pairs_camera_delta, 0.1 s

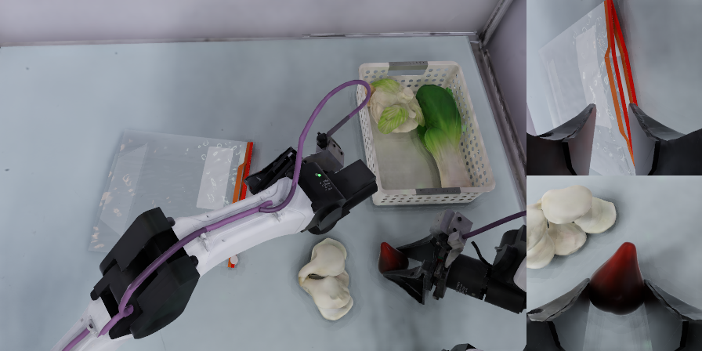R 229 149 784, -83 -26 50, 52 -68 51, 49. L -9 15 828, -37 -38 85, 63 57 53, 31. Camera 809, 0 -45 -89

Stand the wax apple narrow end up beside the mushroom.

R: position x=-2 y=-6 z=+10 rotation rx=+10.1 ry=-1.5 rz=-1.0 grip=-5 | L: position x=+0 y=+0 z=+0 rotation rx=-0.2 ry=-0.2 rz=+0.2 grip=-1
